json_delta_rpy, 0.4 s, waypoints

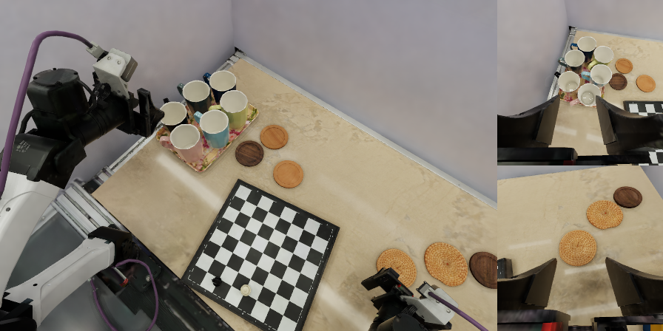R 364 -270 75, 92 -14 -36, -15 -99 0, 87. L 288 407 277, 89 19 -42, 21 -98 -1, 64. Camera 142 -1 762, 32 27 -91, 62 -78 -1

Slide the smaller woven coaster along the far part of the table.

{"right": {"position": {"x": -5.3, "y": 10.9, "z": -28.3}, "rotation": {"roll": -0.5, "pitch": -2.6, "yaw": 1.6}, "grip": 1.00}, "left": {"position": {"x": 0.1, "y": 0.0, "z": 0.1}}}
